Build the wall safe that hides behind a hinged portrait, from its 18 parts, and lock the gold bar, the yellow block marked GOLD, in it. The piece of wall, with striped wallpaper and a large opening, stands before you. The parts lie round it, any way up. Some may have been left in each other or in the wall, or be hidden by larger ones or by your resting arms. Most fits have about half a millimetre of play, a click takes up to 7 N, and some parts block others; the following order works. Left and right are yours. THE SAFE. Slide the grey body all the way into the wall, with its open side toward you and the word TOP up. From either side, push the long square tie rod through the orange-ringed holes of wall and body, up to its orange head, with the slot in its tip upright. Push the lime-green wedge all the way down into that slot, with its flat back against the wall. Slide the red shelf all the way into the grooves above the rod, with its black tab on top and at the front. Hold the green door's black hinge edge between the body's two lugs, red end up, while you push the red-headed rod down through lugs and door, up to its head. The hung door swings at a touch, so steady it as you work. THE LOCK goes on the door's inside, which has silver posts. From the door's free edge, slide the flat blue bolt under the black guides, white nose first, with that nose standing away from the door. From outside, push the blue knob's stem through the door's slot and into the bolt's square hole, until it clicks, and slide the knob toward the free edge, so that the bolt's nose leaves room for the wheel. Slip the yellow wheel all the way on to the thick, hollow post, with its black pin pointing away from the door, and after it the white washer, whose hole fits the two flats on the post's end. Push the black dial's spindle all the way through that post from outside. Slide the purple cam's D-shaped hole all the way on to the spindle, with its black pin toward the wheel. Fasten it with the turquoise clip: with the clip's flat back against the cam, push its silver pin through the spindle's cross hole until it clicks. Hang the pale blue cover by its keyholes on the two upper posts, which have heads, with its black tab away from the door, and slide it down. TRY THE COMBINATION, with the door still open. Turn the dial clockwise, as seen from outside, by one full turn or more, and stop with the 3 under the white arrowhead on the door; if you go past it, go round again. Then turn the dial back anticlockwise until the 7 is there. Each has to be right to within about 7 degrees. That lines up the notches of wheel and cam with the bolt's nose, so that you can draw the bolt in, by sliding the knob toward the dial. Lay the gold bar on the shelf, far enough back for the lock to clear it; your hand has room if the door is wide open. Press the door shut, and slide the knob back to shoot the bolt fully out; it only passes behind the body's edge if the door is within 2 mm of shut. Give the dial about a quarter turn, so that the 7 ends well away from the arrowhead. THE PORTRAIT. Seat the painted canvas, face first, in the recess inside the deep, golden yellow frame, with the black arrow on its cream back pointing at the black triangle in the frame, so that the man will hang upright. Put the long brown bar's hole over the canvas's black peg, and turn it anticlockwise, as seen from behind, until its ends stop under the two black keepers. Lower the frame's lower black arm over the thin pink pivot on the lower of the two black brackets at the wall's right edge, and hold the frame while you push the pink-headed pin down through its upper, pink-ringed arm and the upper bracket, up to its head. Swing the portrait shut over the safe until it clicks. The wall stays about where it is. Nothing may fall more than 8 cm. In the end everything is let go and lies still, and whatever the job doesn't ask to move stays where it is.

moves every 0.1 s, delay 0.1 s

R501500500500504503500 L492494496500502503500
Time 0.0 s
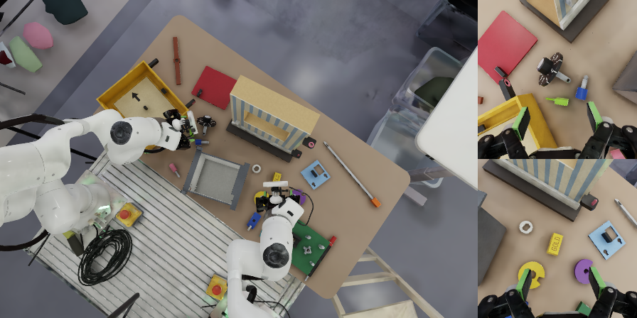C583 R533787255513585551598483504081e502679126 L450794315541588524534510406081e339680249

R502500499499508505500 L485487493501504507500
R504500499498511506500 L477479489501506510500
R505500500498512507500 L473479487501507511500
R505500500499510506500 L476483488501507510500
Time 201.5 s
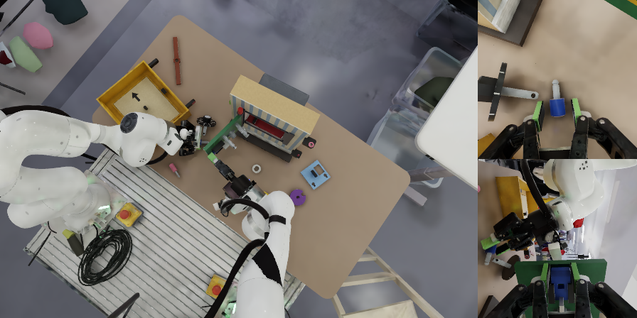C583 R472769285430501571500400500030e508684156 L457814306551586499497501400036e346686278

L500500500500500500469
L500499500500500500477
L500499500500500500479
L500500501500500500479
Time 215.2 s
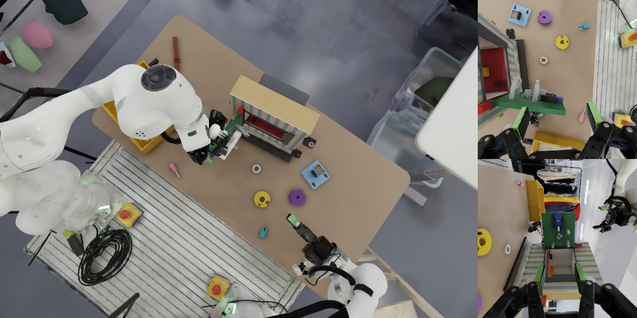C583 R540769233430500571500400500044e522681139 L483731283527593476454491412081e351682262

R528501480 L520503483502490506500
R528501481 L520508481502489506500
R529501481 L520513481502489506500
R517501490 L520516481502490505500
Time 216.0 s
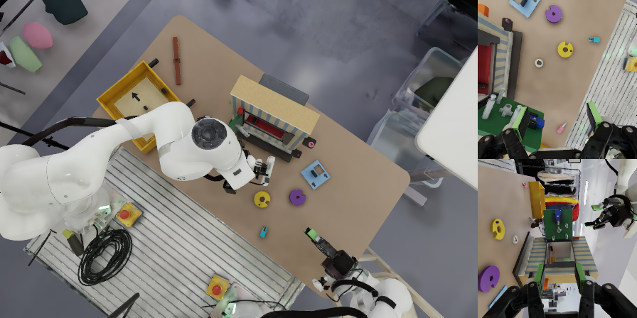C583 R554769222429500571500400500044e528683142 L498742267517598488483491402081e370686250

R501501502 L516526488502493503500
L515526488502493502500
L514527489502492502500
L514528489502493502500
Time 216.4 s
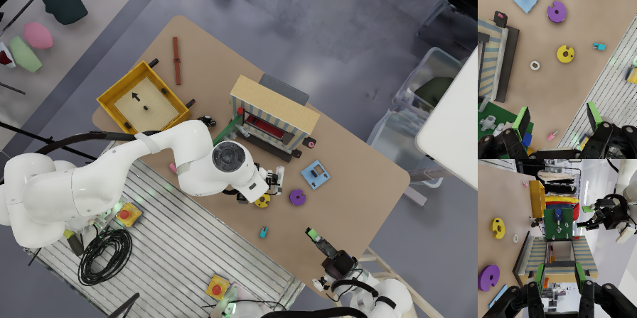C583 R555769223430500571500400500044e528683142 L504753261513599492494493400081e377689246

L514529490502493502500
L514529490502493502500
L512528491502494502500
L512529491502493502500
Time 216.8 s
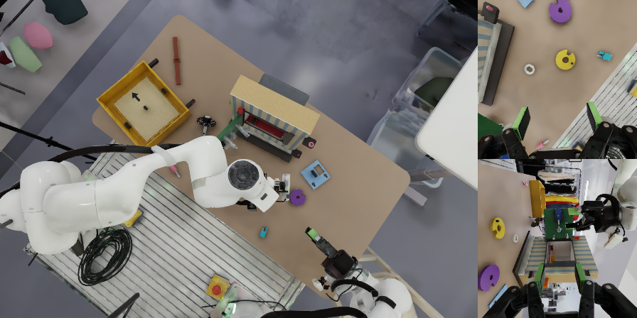C583 R555769223430500571500400500044e528683142 L510766256510599496504496400081e384693241

L512530492502493502500
L512530493502493502500
L512531494502493501500
L511531494502493501500
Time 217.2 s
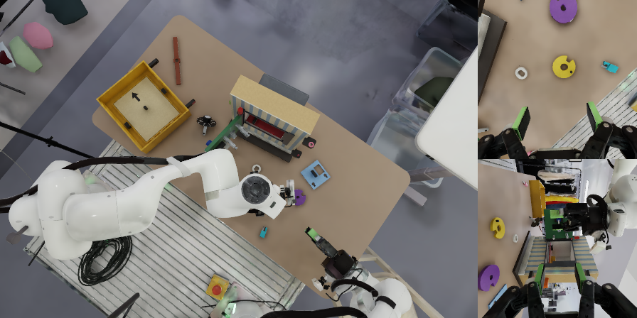C583 R555769223430500571500400500044e528683142 L514779252506600500514499401081e391699237

L510531494502493502500
L509531495502494502500
L509531497502495501500
L508529497501496500500
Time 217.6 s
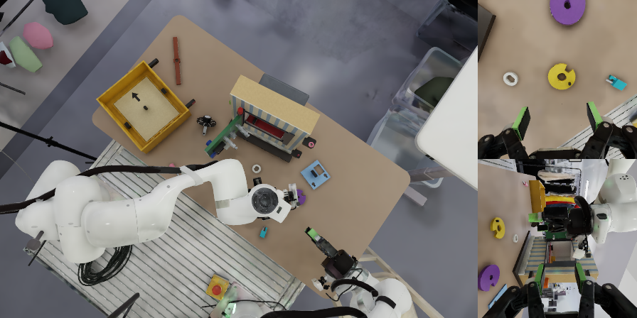C583 R555769223430500571500400500044e528683142 L517793249503600504523503403081e397705234

L506518498
L504514500
L503513502
L503517501
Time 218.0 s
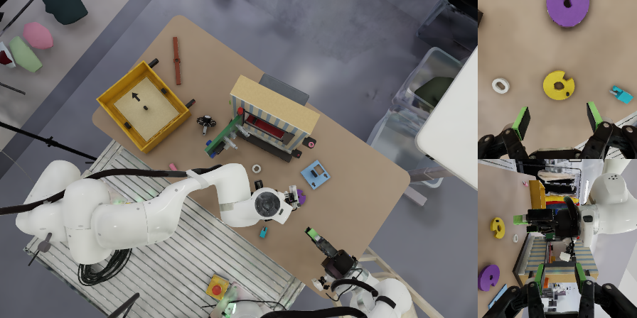C583 R555769223430500571500400500044e528683142 L519801248503600505526504403081e400709233

L503514500
L502509500
L502507502
L502508502
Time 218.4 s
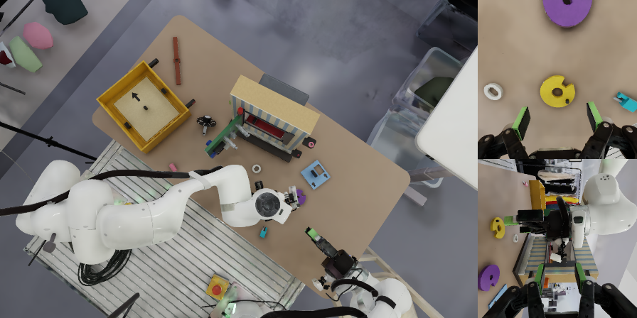C583 R555769223430500571500400500044e528683142 L519806248503600505526504403081e402711232

L502508501
L502507500
L502507501
L501504502
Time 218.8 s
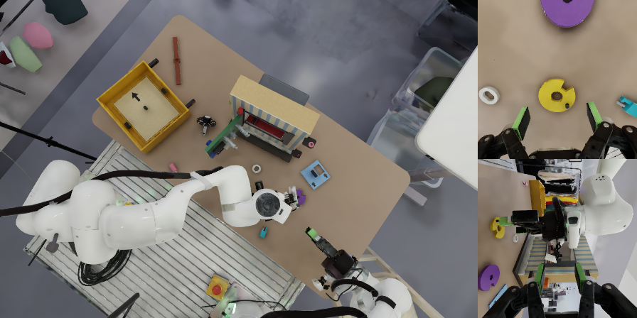C583 R555769223430500571500400500044e528683142 L520809247503600505526504403081e402712232

L501501502
hold
hold
hold
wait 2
